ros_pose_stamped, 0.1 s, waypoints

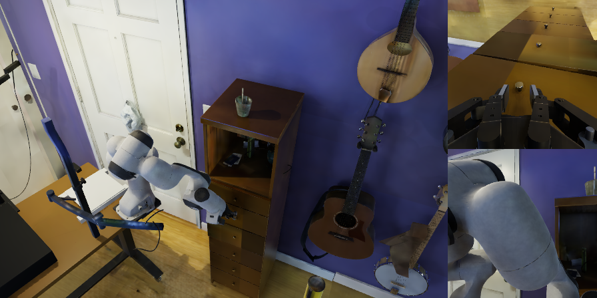R 473 205 -552, 12 50 -86, -93 -25 -27, 30. Camera 1174 -675 858, -49 58 -64, 77 64 -1
pose: {position: {x: 0.4726, y: 0.2049, z: -0.5525}, orientation: {x: -0.783, y: 0.562, z: 0.101, w: 0.246}}
gripper: {position: 0.0296}

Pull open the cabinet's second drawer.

pose: {position: {x: 0.4737, y: 0.2122, z: -0.5655}, orientation: {x: -0.783, y: 0.562, z: 0.100, w: 0.248}}
gripper: {position: 0.0297}
